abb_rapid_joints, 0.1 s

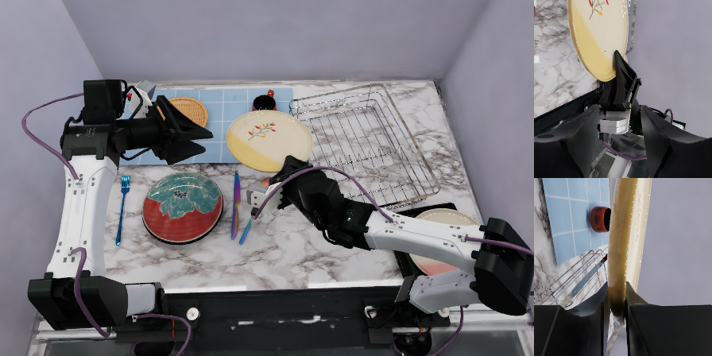R joints 58 77 47 12 25 -73, 297 -14 228, 80 52 -30, 35 0 94, 11. L joints 1 75 83 -53 52 -47, 286 168 339, 47 -75 -46, 17 -43 89, 44. Camera -166 43 953, 50 -1 -86, -1 -100 1
T_ROB_R: MoveAbsJ [58.5,76.9,46.9,11.9,24.7,-72.8], vmax, fine, tool0;
T_ROB_R: g_MoveTo 11.5;
T_ROB_L: MoveAbsJ [1.1,74.9,83.2,-53.4,51.5,-47.4], vmax, fine, tool0;
T_ROB_L: g_MoveTo 43.9;

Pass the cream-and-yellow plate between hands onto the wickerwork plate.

T_ROB_R: MoveAbsJ [58.9,75.5,46.4,19.3,23.4,-75.2], vmax, fine, tool0;
T_ROB_R: g_MoveTo 0.0;
T_ROB_L: MoveAbsJ [0.8,75.2,83.8,-54.0,52.3,-47.6], vmax, fine, tool0;
T_ROB_L: g_MoveTo 45.0;
